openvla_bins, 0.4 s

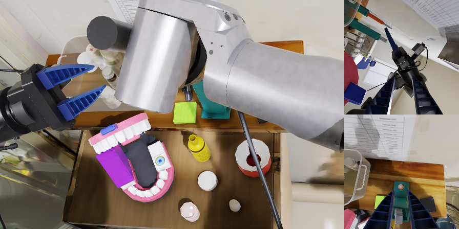R 56 -99 707, 24 -13 96, 96 -10 -26, 23. L -131 -55 666, 89 -31 -33, -43 -81 -40, 33. Camera 717, -28 -44 -85

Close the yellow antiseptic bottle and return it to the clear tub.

116 140 92 130 114 113 126 131 134 105 152 118 139 84
